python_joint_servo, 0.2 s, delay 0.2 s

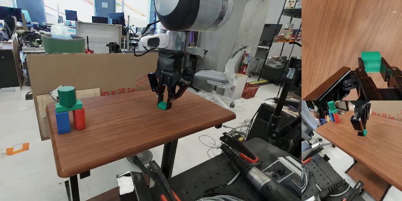R joints -18 18 17 -134 -11 152 -104, 515 5 52, 0 0 -100, -92 -38 0, 30. Camera 115 314 275, 77 -49 -40, -51 -86 8
arm.servo_j([-0.306, 0.315, 0.295, -2.346, -0.199, 2.651, -1.811])
arm.gripper.move(0.030)

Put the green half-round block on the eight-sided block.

arm.servo_j([-0.309, 0.271, 0.313, -2.341, -0.168, 2.605, -1.824])
arm.gripper.move(0.000)
